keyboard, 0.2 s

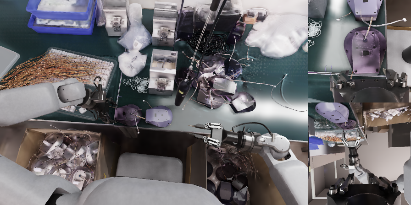R 139 681 137, -97 5 22, -22 -3 -97, 29. L -192 873 256, 37 93 -1, -1 -1 -100, 82. Camera 890, 0 94 34, 100 0 0

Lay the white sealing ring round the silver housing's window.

L> w1 z5
